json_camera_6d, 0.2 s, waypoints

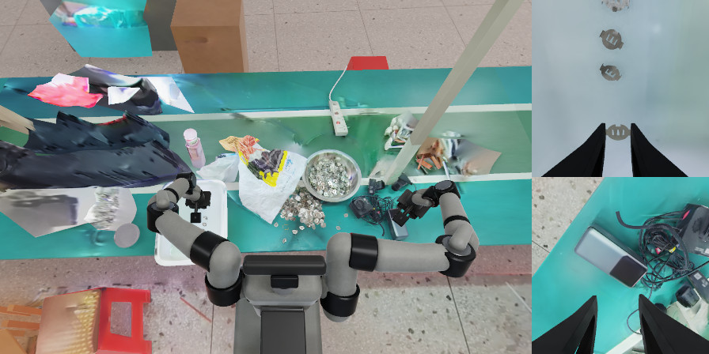R 540 137 1223, 2 48 88, -70 -62 36, 33. L -283 132 1395, 0 48 88, -100 0 0, 19. Camera 1352, -2 -48 -88
{"right": {"position": [0.540, 0.137, 1.223], "rotation": [-0.715, 0.620, -0.322, -0.699, -0.619, 0.359], "gripper": 0.033}, "left": {"position": [-0.283, 0.132, 1.395], "rotation": [0.000, 0.879, -0.477, -1.000, 0.000, 0.000], "gripper": 0.019}}

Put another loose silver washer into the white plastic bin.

{"right": {"position": [0.540, 0.137, 1.223], "rotation": [-0.715, 0.620, -0.322, -0.699, -0.620, 0.357], "gripper": 0.034}, "left": {"position": [-0.281, 0.143, 1.424], "rotation": [-0.003, 0.877, -0.480, -1.000, 0.005, 0.015], "gripper": 0.000}}
